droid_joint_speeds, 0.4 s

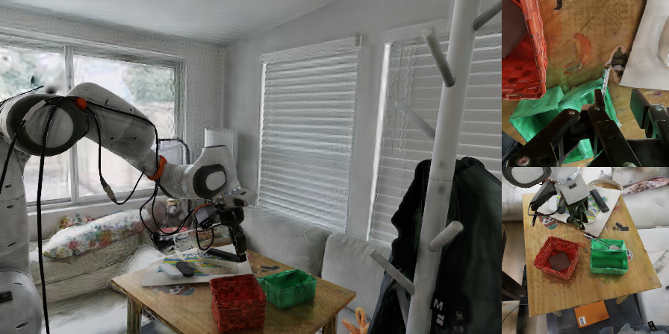R joints 2 -3 3 -126 -10 136 36, 581 33 110, 24 -10 -97, 40 91 0, 32. Camera -9 -703 519, 63 76 -14, 77 -63 4

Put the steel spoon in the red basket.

[-0.01, 0.15, -0.02, -0.03, -0.04, 0.18, 0.02, 0.64]
